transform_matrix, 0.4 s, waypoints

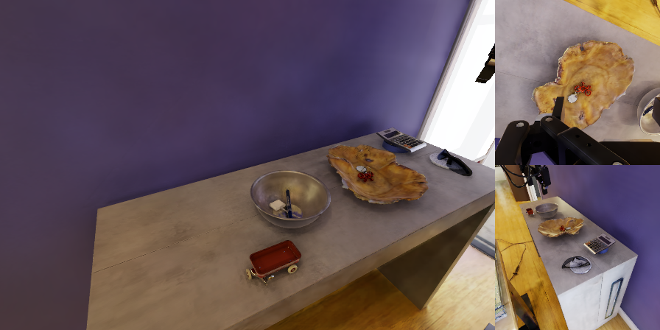R 359 24 315, 5 29 -95, -29 92 27, 87. Camera 142 766 458, 74 -42 -53, -51 -86 -2
matrix: -0.954 -0.295 0.050 0.359 -0.268 0.917 0.294 0.024 -0.132 0.267 -0.955 0.315; gripper: 0.087

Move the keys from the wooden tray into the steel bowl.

matrix: -0.954 -0.295 0.050 0.379 -0.268 0.917 0.294 0.037 -0.132 0.267 -0.955 0.297; gripper: 0.043
